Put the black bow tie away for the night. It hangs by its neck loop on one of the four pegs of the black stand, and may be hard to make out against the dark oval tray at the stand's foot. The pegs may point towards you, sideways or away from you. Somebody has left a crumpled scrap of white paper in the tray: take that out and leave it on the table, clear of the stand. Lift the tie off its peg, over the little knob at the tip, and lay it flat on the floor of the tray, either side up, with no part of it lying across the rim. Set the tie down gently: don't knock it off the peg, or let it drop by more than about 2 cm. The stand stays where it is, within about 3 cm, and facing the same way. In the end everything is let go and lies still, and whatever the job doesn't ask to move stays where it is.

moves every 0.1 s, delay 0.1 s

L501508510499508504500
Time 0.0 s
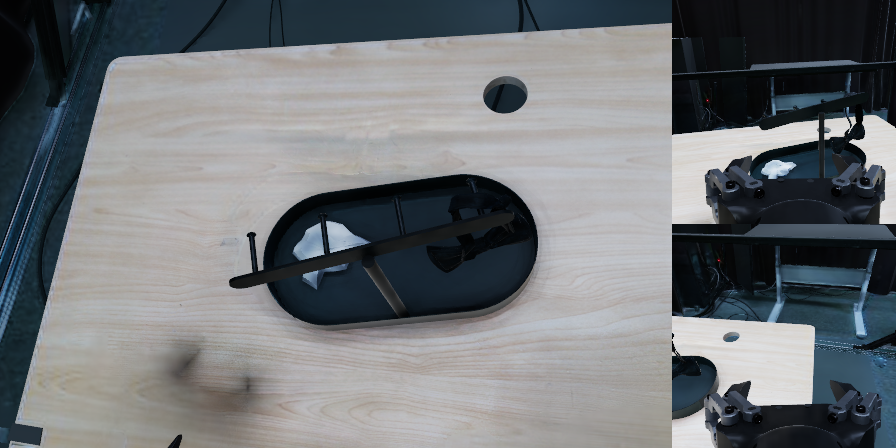C565 R554629279497557582600502502090e607595141 L449629258525526593596500474090e411575109

L502516519498515509500
L499525535498524515500e434531557
L501533543497531518500e422532581
L496533550497533521500
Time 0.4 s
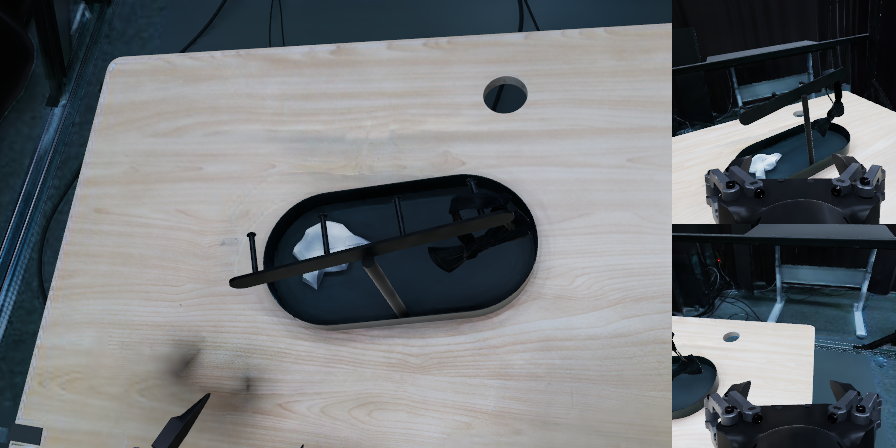C565 R554629279497557582600502502090e607595141 L452640269550538578580513442090e392583128

L495533550495533521500
L495531550494532521500
L494530548493532521500
L494528545493531522500
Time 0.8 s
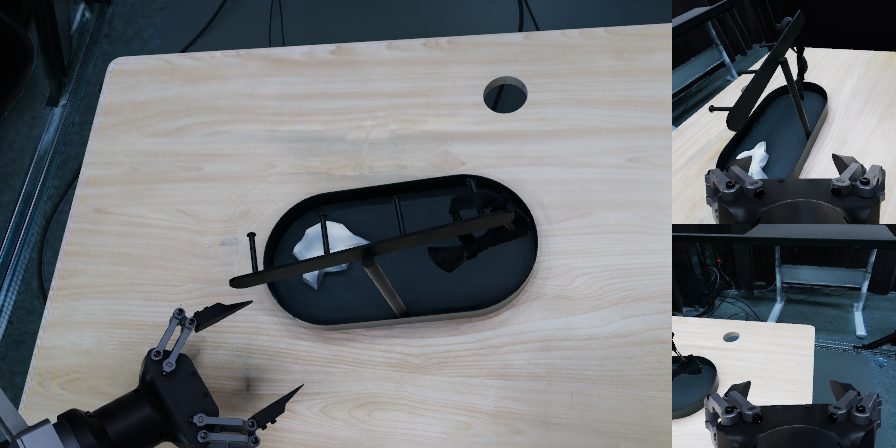C565 R554629279497557582600502502090e607595141 L452653286566562542537523410090e371588170

L494526546493529522500
L499523544492529522500
L503519545492529523500
L507514541493526522500
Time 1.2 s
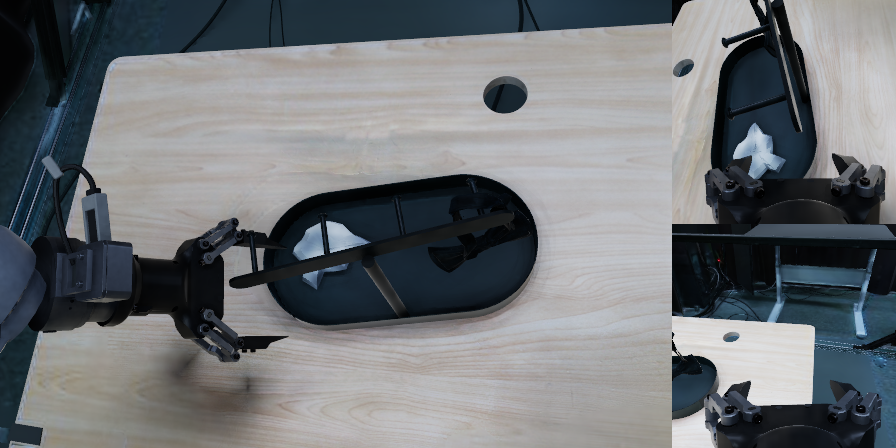C565 R554629279497557582600502502090e607595141 L450665301551586505486514402090e376590211

L509511536493523520500
L507508524495516515500e537482559
L505505517497510511500e523478541
L497504508499505507500
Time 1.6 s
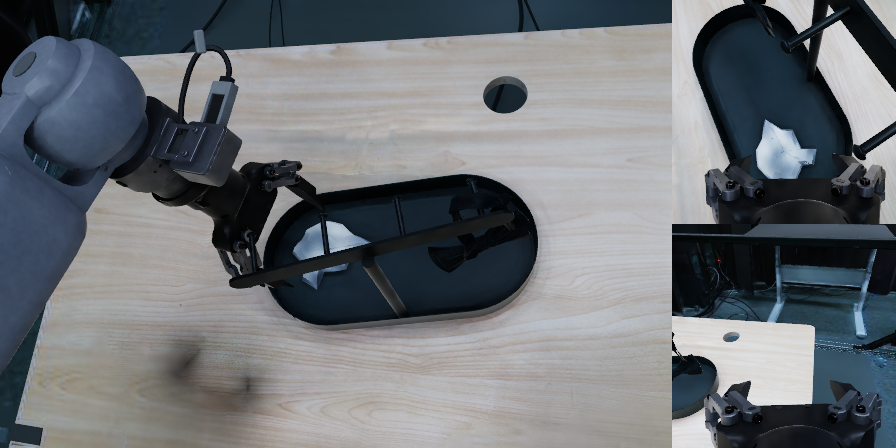C565 R554629279497557582600502502090e607595141 L453668312530595487460500408090e391588236

L500501503
L498501500
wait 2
L501507500
L503515500
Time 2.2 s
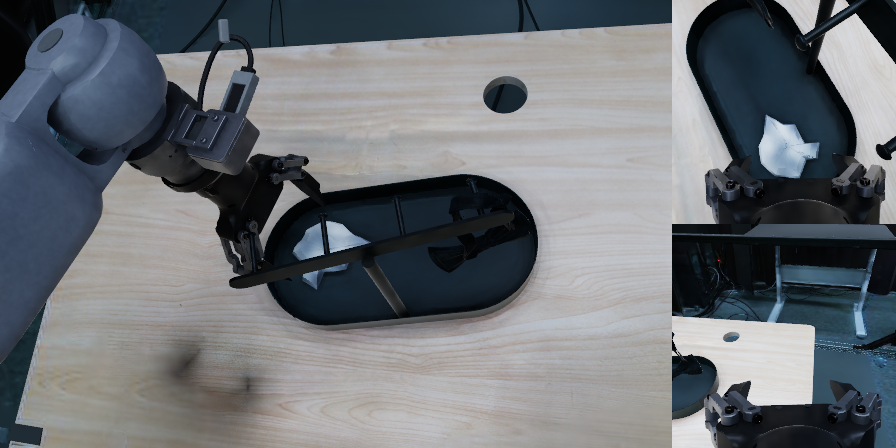C565 R554629279497557582600502502090e607595141 L453669313528595487459500409090e393586240

L506520498499501500500
L505522496e504496506
L504519497e501493506
L500515498500501501500
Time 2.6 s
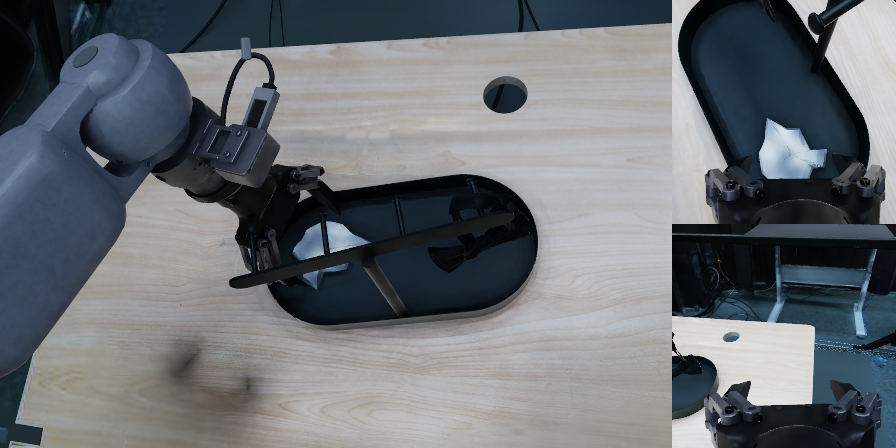C565 R554629279497557582600502502090e607595141 L455677312528595486458499409090e395587241

L501507500500501500479
L502503499500501500479
L501501499500500500485
L501502499500500500493e499495503
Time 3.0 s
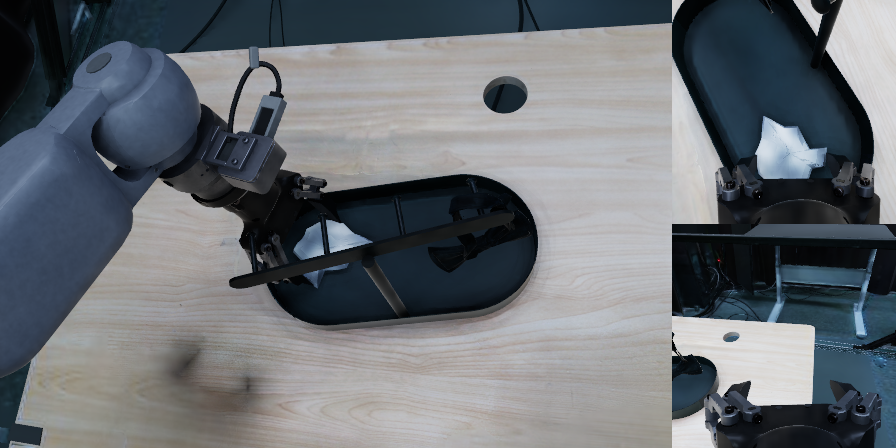C565 R554629279497557582600502502090e607595141 L455678312528595486458499409076e395586242

L501502499500500500493e499495503
L499502499500500501493
L499502499
L499502499
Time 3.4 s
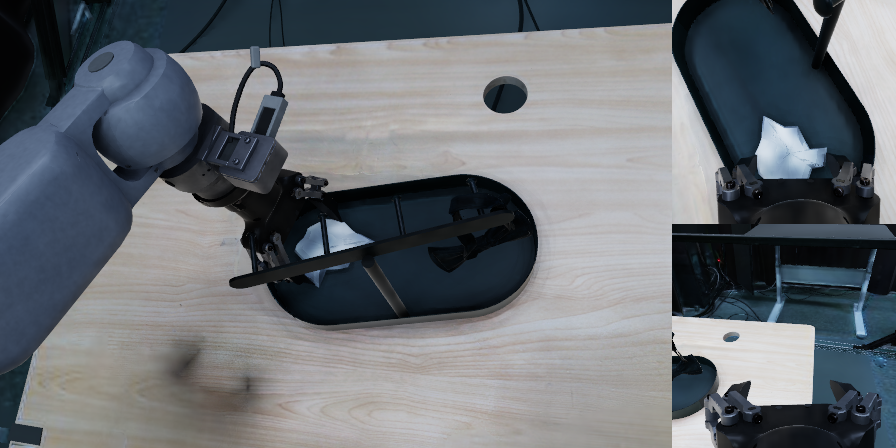C565 R554629279497557582600502502090e607595141 L456678312528595487458500409076e394584242

L500502499
L500502499
L495493495499500499504
L490483491499501498500
L483476483500501496500
L482474476500502494500
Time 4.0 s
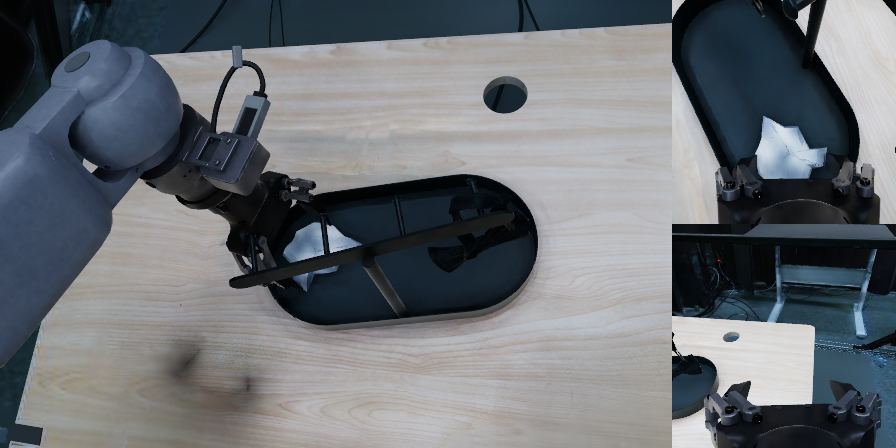C565 R554629279497557582600502502090e607595141 L452672309530594486457500410076e388582238

L479482460499503494500e457479471
L480488450499504493500e455476465
L485499440499506496500
L495506437499507497500
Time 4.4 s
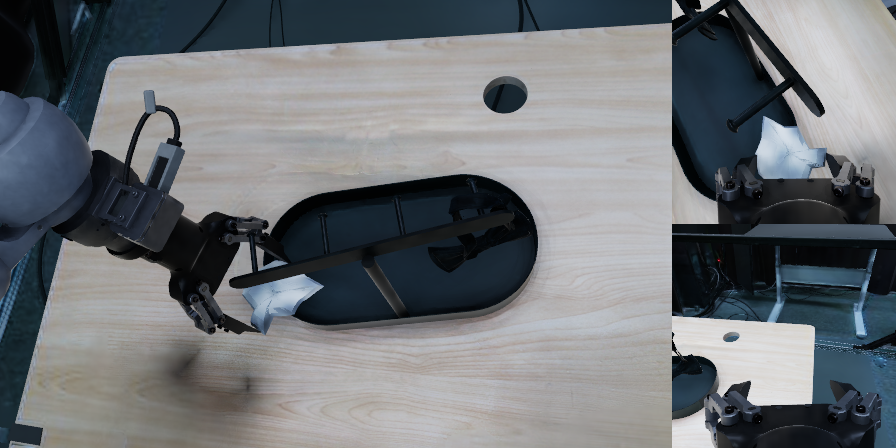C565 R554629279497557582600502502090e607595141 L442667291536592485454504411076e374575226

L515508441500508499500
L524509447501509502500
L539508454501510503500
L543510459500510505500
